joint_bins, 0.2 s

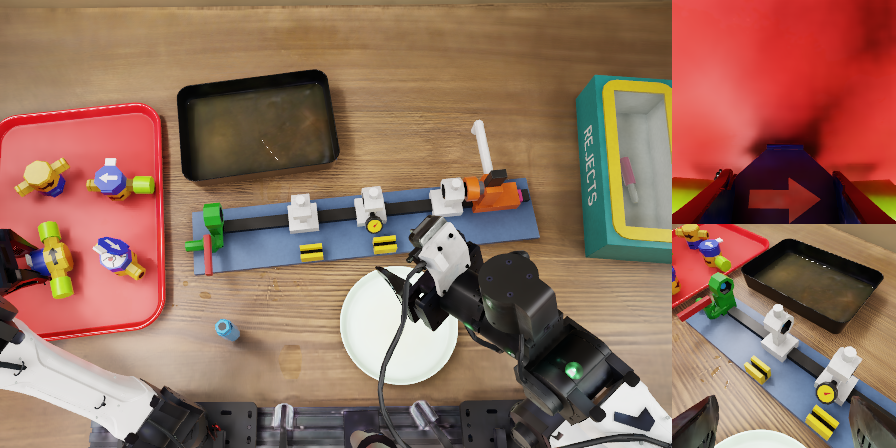R joints 39 42 30 -16 -6 -2, 211 -49 212, 61 64 -47, 72 -69 0, 64. L joints 56 128 91 -69 20 -53, 245 513 31, 17 -40 -90, 91 40 0, 45. Camera 24 35 906, 31 0 -95, -1 -100 0

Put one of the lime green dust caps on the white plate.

140 137 129 137 139 140 137 128 122 133 122 128 127 90
